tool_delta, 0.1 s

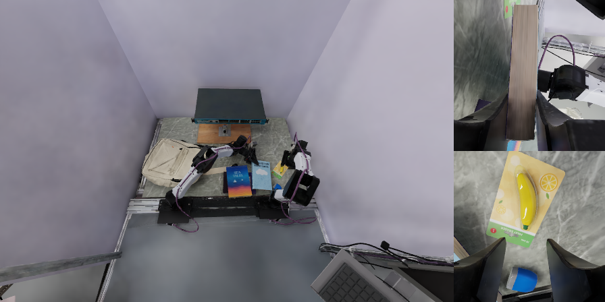R 424 889 419, 11 94 33, 94 1 -33, 44. L 230 907 443, 88 26 -40, 24 -97 -9, 23. Camera 975, 2 86 51, 100 -3 0

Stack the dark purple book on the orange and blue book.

R500500500500500500501 L495524494495496500477
